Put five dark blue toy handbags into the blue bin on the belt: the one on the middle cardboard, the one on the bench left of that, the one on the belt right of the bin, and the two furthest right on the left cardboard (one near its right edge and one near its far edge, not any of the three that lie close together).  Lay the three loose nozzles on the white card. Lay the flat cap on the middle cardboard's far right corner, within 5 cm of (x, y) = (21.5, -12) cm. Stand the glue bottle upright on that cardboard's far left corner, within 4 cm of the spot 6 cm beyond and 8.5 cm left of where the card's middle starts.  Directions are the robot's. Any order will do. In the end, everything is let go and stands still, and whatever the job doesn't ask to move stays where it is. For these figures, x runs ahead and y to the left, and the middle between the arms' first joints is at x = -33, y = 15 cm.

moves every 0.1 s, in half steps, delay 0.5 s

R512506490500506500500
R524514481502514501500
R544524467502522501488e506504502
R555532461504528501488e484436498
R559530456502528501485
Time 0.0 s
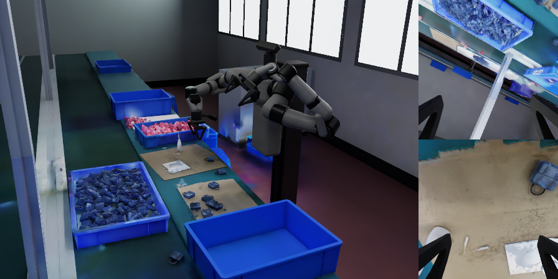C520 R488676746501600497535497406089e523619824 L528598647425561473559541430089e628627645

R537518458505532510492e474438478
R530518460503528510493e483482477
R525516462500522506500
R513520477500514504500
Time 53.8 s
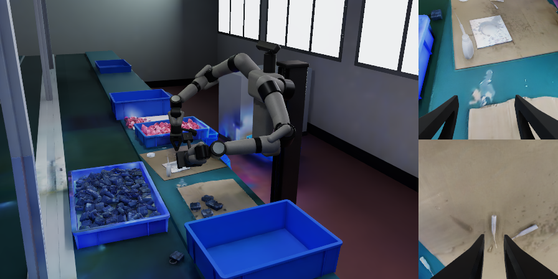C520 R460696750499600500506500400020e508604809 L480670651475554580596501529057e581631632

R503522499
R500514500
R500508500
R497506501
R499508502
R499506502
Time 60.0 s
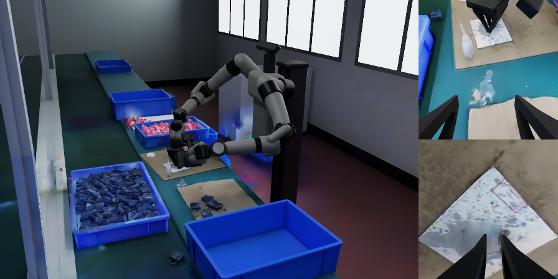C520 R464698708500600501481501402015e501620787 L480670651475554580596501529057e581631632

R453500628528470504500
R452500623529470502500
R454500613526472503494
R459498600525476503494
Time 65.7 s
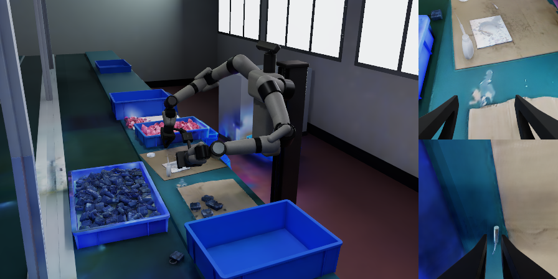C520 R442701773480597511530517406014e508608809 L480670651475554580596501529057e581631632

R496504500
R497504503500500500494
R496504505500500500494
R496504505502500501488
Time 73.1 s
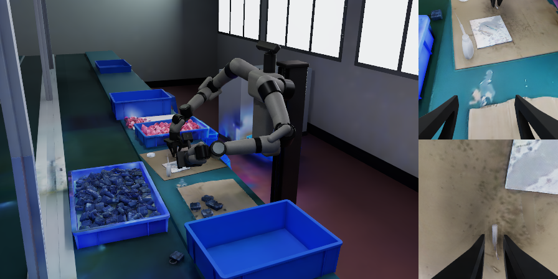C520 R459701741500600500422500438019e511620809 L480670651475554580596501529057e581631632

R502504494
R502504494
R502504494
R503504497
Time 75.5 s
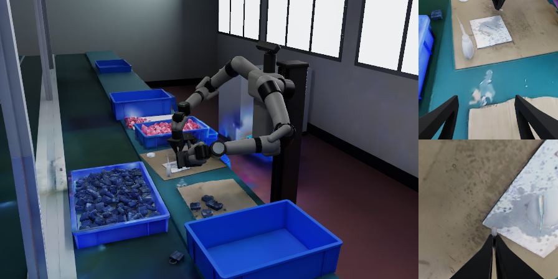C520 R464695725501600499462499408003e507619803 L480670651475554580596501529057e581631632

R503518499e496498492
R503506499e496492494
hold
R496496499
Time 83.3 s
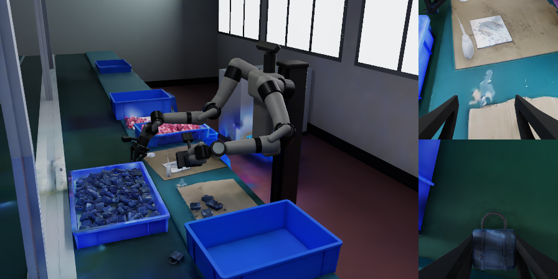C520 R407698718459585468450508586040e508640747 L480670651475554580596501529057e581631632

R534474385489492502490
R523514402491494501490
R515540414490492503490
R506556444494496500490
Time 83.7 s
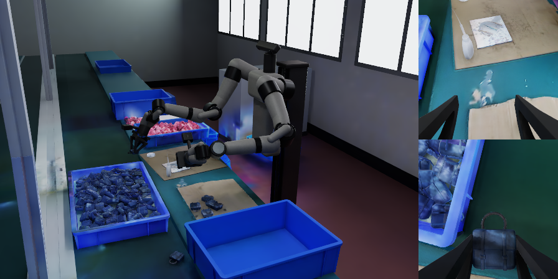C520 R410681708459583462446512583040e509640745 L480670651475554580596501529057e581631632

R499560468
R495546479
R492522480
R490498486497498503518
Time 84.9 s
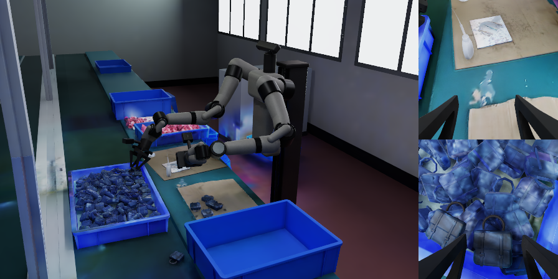C520 R416690679461578451439518577057e511634732 L480670651475554580596501529057e581631632

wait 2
R504482506
R508468514
R512456536
R515456559
R514456573
R510452576
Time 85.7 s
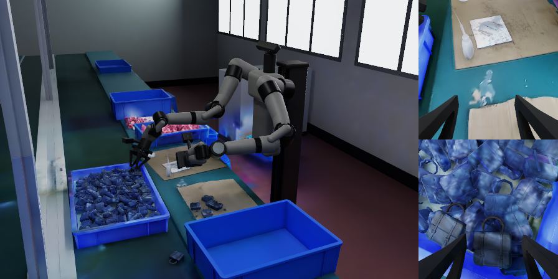C520 R415689679460578451439518577057e512635733 L480670651475554580596501529057e581631632

R506460570
R502466565
R504476548
R501476539
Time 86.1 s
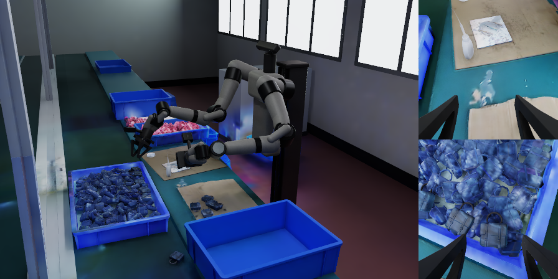C520 R418676684460576449438519576057e513641737 L480670651475554580596501529057e581631632

R502488518
R502496507
hold
hold
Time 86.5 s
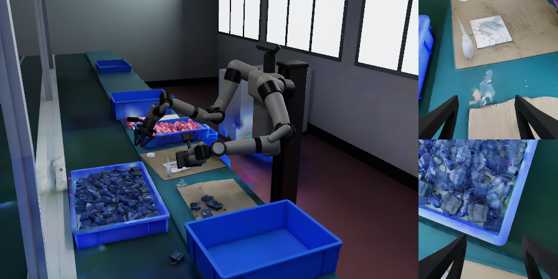C520 R419669697460578451439518577057e512644746 L480670651475554580596501529057e581631632

hold
hold
hold
hold
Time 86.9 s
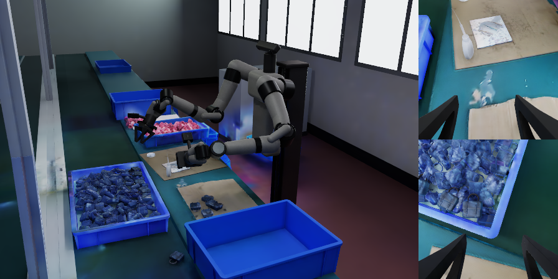C520 R419666701460578451439517577057e511645749 L480670651475554580596501529057e581631632

hold
hold
hold
hold
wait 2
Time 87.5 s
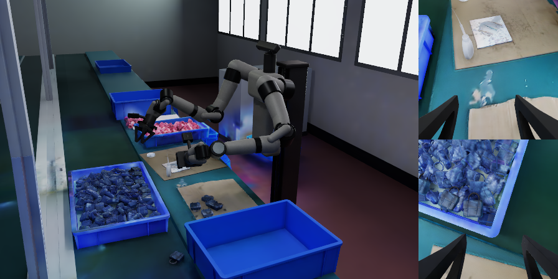C520 R419666701461578451439518577057e511644750 L480670651475554580596501529057e581631632

done
